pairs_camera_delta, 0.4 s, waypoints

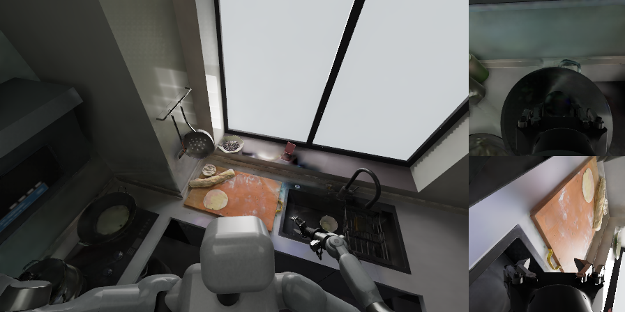R 350 410 1193, -42 -4 91, -39 -89 -22, 88. L -938 584 892, -45 44 78, 35 -72 60, 50. Camera 1499, -3 -67 -74

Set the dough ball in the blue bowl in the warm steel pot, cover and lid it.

R: position x=+0 y=+0 z=+0 grip=+1 | L: position x=+2 y=+7 z=+7 rotation rx=+0.5 ry=-0.9 rz=+0.8 grip=-42
